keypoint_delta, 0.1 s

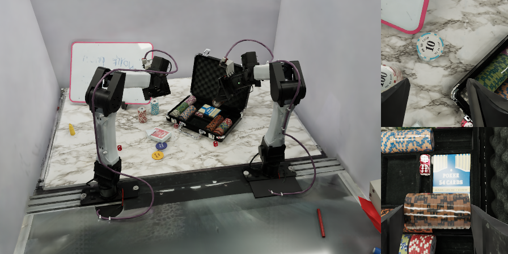R 136 791 1204, -76 53 39, 52 12 85, 67. L -150 791 1208, -13 59 80, 96 -14 26, 61. Camera 928, 0 63 78, 100 0 0

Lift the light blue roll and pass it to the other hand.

R521532501527506549486487480 L511505528458530486463520447
